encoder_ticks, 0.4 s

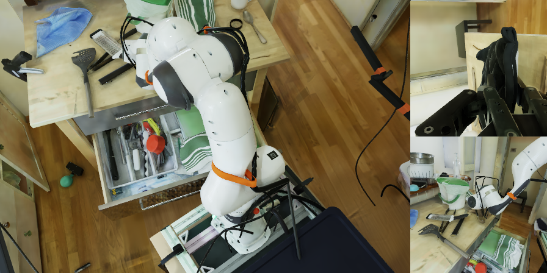R joints 1 27 -3 -112 -62 95 52, 507 -243 56, -32 -88 -36, 15 33 -93, 25. Camera -179 247 1040, 37 -25 -89, -55 -83 0
2061,2351,2016,773,1343,3135,2643,25

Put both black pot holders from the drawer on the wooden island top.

2022,2324,2025,745,1377,3240,2620,40
